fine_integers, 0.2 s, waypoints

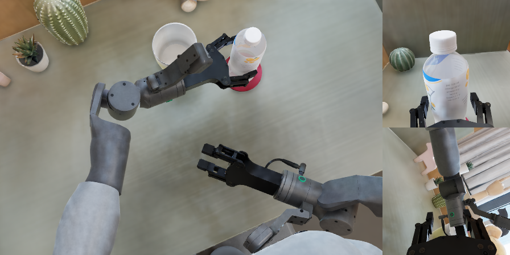R 258 -28 154, 70 71 -1, 29 -28 92, 50. L 418 -179 114, 1 -99 -17, -100 0 -1, 71. Camera 173 40 1038, 16 -7 -98, -40 -92 0
25792,-2772,15399,11607,17067,20149,4973,41778,-17913,11423,13317,-13341,11353,7106

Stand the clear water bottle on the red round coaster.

25808,-2774,15407,11610,17058,20144,5054,41845,-15839,11443,13321,-13337,11362,7240
